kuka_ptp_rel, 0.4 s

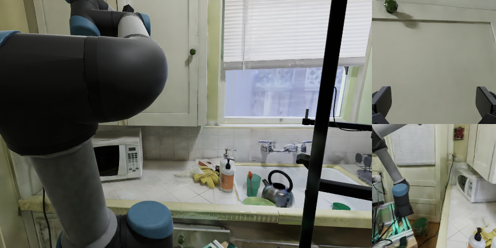R joints -197 -110 85 -119 -134 116, 379 -157 722, 35 -84 -42, -16 39 -91, 85. Camera -412 160 573, 81 -55 -22, -56 -83 -2

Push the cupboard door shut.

END
